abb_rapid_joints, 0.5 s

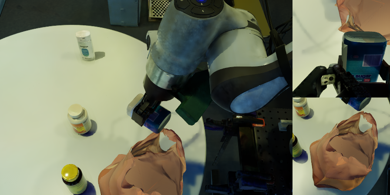R joints 6 -11 -2 -145 -4 145 39, 497 33 185, 23 0 -97, 51 85 12, 58. Camera 473 395 815, 4 -54 -84, -100 -7 0
MoveAbsJ [6.4,-10.7,-2.4,-145.1,-3.6,145.3,39.0], vmax, fine, tool0;
g_MoveTo 58.4;

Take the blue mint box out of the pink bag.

MoveAbsJ [4.8,0.8,-6.1,-140.8,-1.4,150.9,26.3], vmax, fine, tool0;
g_MoveTo 18.7;
